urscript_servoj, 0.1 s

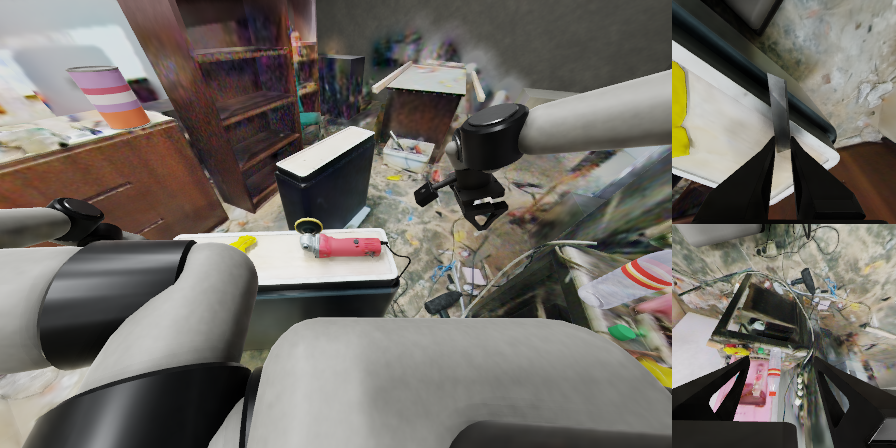R joints -110 54 -101 -120 -4 64 -90, 375 -254 921, -9 -47 -88, 99 -16 -2, 80. L joints 1 108 -15 -96 -39 -54 -27, 328 517 708, -1 -2 -100, -65 76 0, 18. Torso joints 478. Base. Camera 63 61 1202, 70 -1 -71, 0 -100 1
servoj([-1.9177, 0.9431, -1.7681, -2.1019, -0.0760, 1.1134, -1.5681]) # right
rq_move(28) # right
servoj([0.0116, 1.8837, -0.2600, -1.6782, -0.6800, -0.9372, -0.4796]) # left
rq_move(204) # left
set_torso([0.478])
set_base([0.000, 0.000, 0.0000])

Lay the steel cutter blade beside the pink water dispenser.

servoj([-1.9145, 1.0409, -1.6841, -2.0954, 0.1323, 0.9845, -1.4674]) # right
rq_move(60) # right
servoj([-0.0727, 1.9814, -0.3301, -1.7624, -0.4600, -0.8757, -0.5927]) # left
rq_move(224) # left
